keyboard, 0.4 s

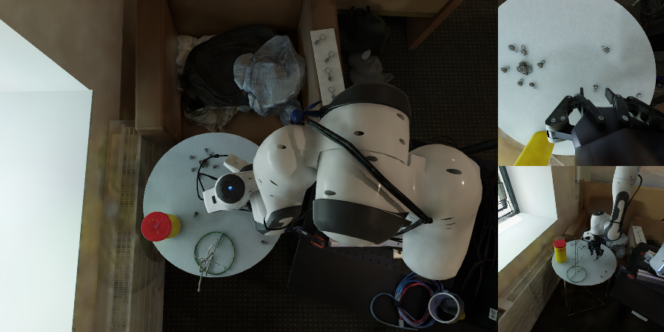R -37 1059 53, 2 100 -1, 87 -2 -50, 56. Camera 1011, 0 99 15, 100 0 0

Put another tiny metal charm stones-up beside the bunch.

> d7 f15 s4 e5
